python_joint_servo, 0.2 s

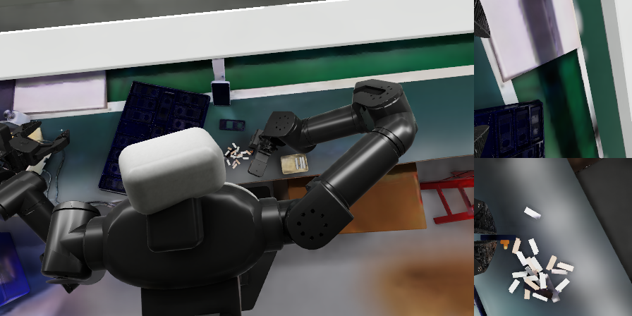R joints -100 -54 149 -129 21 19 36, 274 -197 56, 8 15 -98, 45 87 17, 5. L joints 13 16 44 -131 -18 55 -80, 376 446 249, 74 -31 -60, -38 -92 1, 92. Camera 15 -100 1197, 20 -2 -98, -11 -99 0
right.servo_j([-1.746, -0.950, 2.600, -2.257, 0.374, 0.330, 0.626])
right.gripper.move(0.005)
left.servo_j([0.219, 0.279, 0.772, -2.283, -0.317, 0.956, -1.395])
left.gripper.move(0.092)

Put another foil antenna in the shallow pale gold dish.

right.servo_j([-1.810, -1.047, 2.666, -2.207, 0.556, 0.115, 0.641])
right.gripper.move(0.002)
